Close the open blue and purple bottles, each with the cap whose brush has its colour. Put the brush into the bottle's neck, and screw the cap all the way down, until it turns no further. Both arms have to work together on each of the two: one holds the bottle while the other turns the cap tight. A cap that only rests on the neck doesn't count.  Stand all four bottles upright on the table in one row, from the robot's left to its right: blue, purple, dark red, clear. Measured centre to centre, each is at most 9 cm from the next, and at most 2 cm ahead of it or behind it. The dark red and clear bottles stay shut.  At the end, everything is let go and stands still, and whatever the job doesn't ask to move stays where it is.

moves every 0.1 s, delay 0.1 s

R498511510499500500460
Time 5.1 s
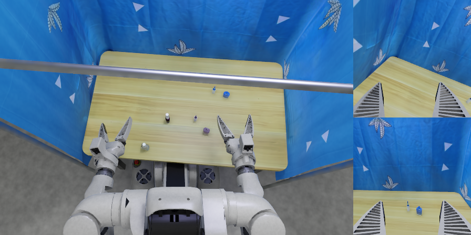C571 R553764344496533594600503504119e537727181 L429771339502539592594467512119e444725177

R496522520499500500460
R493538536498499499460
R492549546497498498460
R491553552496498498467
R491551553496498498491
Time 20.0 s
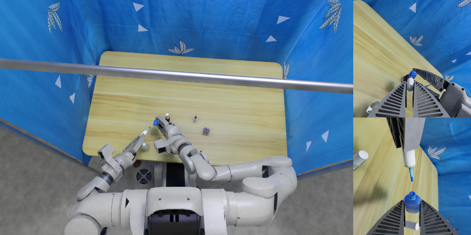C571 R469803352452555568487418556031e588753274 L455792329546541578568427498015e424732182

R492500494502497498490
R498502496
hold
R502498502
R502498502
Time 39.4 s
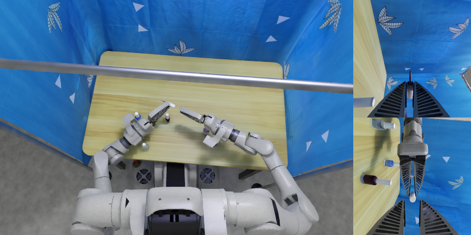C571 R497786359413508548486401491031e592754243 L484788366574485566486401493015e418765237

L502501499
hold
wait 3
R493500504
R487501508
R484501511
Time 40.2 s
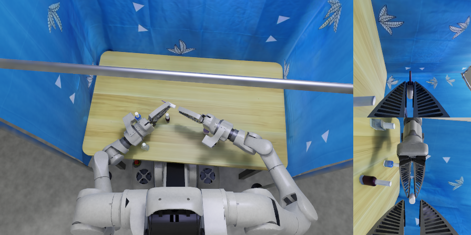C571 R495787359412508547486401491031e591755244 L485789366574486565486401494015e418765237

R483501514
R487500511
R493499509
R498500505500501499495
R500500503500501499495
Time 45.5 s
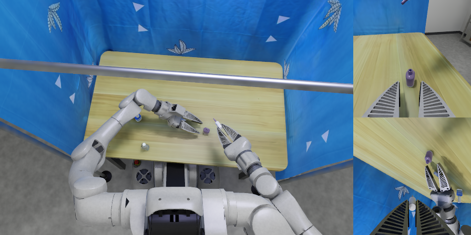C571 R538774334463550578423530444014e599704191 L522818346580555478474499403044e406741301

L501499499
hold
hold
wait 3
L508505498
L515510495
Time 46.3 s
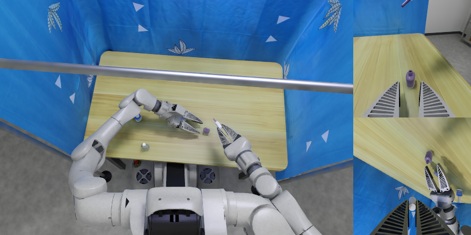C571 R538774334463550578423530444014e599704191 L522818346581555478474500403044e405741301

L520513493
L521514493e515500508
L516511494e511497509
L509504502
L505501503500500499460
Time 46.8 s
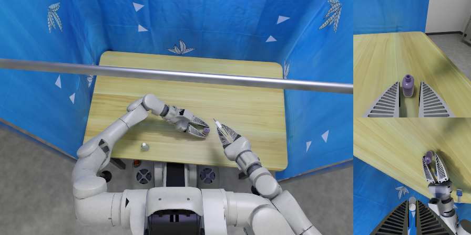C571 R538774334463550578423530444014e599704191 L531824343581555478474499403044e411742303

L503500500500500499460
L501499500500500500474
L500499499500500500476
L500500500500500500476
L499501500500500500476
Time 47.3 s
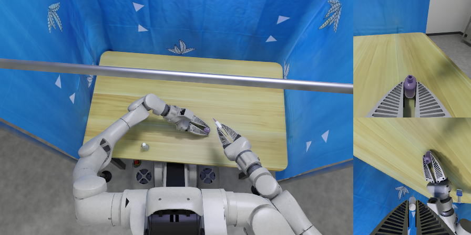C571 R538774334463550578423530444014e599704191 L532824344581554478474500404024e412742304

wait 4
R504510503501499500490 L500488500501500500490
R507520507502498500490 L500475501503499499490
R511534513505495500490 L501477515518490496490
R514543517507493500490 L501486526533482493490
R517546519507493500490 L498498525539480498490
R516542521507493500490 L501502525540480503490
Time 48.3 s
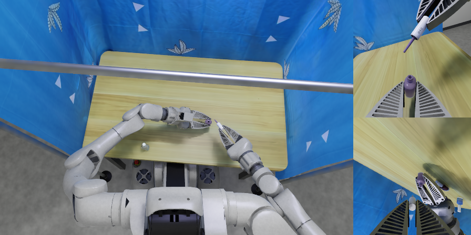C571 R543790338457546578426533441014e603711198 L533814355585551511492534406024e401745292

R513528518505495500490e516517532 L504503525537480509490
R510516515504497500490e515507527 L505503523534479513490
R503506507 L507498517528480516490
R502500504 L509495512524481518490
R501498502 L509490504514487511490
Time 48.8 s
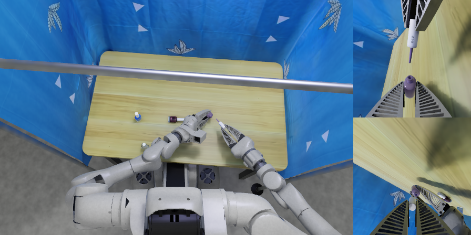C571 R547802343452541578430536438014e607719209 L534816366563545564503581441024e405756277

R501498502e508492509 L509490496506493505490
R501499502e508492509 L503495497502497502490
R499501498 L501499499
L498500502
L498500502
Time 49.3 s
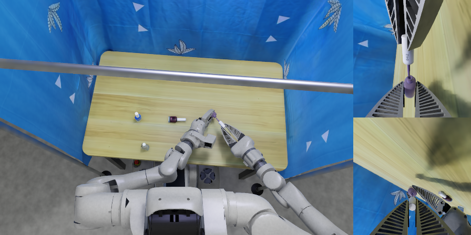C571 R547802344452541578430536438014e609717211 L537813366550541576499588453024e418762276

L498499501
hold
hold
hold
hold
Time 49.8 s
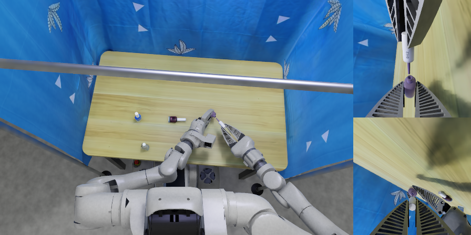C571 R547801344452541578430536438014e609717211 L537813366549541577500588453024e418762276

R498502502501501500490
R497504505
R496503505
R498501504e507496510
Re507494509
R498502498
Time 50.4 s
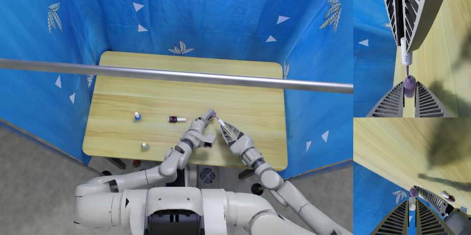C571 R547802346453539579429537440014e610717213 L537813366549541577500588453024e418762276

R499502498
R500502499
R500501499
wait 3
R499501500500501499490
R498502501
R497504502
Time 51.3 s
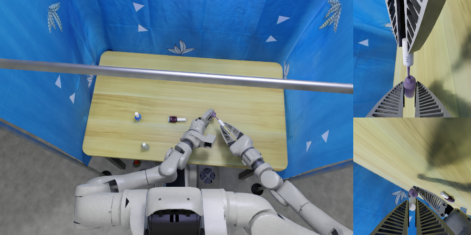C571 R546803345454540579429536440014e611717215 L537813366549541577500588453024e418762276

R497502506
R498501508e505501511
R499502508e505501511
R498502507
R498501507
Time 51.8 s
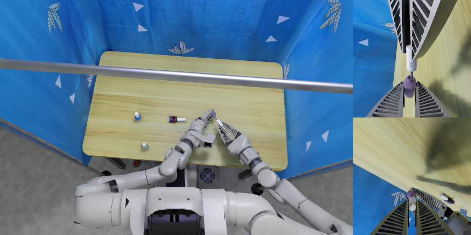C571 R544804347454540579429537440014e612717217 L536813366549541577500588453024e418762276

R499501508 L503500499
R500500500 L504500498
R500500500500500500490 L506499497
L506498497
L505499497
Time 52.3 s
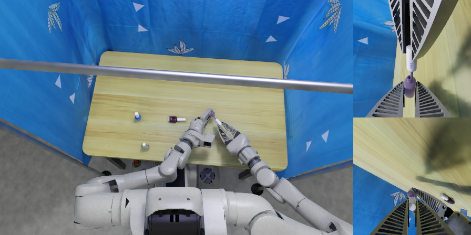C571 R543805347454540579429536440014e612718218 L535813367548542577500588453024e418762276

L505499497
L502499499
hold
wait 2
R500500502
R501500504
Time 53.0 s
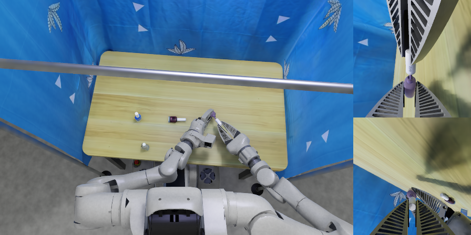C571 R544805348454540579429536440014e612718219 L536813366549541577500588453024e418762276

R500501505
R499502506
R498502506
R498502506
R498502506
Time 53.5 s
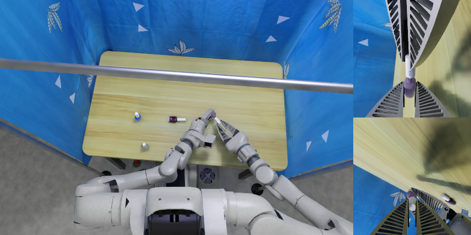C571 R542806350453540579429536439014e613720221 L537813366549541577500588453024e418762276

R498502507
R498502507
R498501507e496509500
R498501504e496508499
R498501504
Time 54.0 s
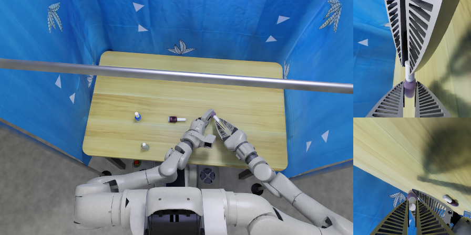C571 R542807353454541579429536440014e612722222 L537813366549541577499588453024e418762276

R497502505
R498501504
R500500500 L502499499
R500500500 L503499498
L503499498
